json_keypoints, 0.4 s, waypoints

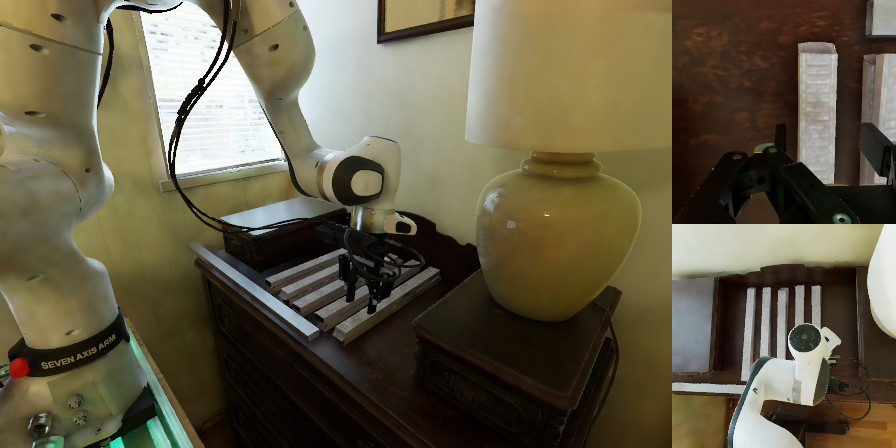R 454 -153 52, -17 -1 -98, -1 100 -1, 59. Camera 5 -563 463, 64 69 -35, 73 -68 -1
{"arm": {"points": [475.4, -152.2, 170.6, 455.0, -192.9, 52.7, 453.9, -113.9, 52.1]}}

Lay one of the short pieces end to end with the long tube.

{"arm": {"points": [476.1, -151.7, 139.1, 455.9, -191.5, 21.1, 454.8, -113.5, 20.7]}}
